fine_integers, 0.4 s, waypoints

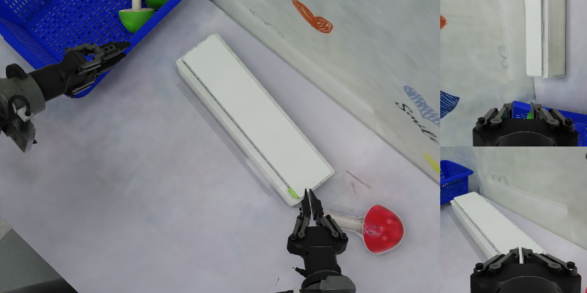R 507 -227 136, 58 55 -60, 69 -73 -1, 8. L 469 160 188, 85 -16 -50, -49 8 -87, 31. Camera 352 -167 1074, 12 11 -99, 67 -74 0
50659,-22681,13613,-23629,-9386,-11811,772,46919,15962,18815,-14587,17418,-10160,3084

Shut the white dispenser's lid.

48829,-23141,15796,-24665,-8179,-11962,4995,46926,15971,18818,-14582,17406,-10150,3041
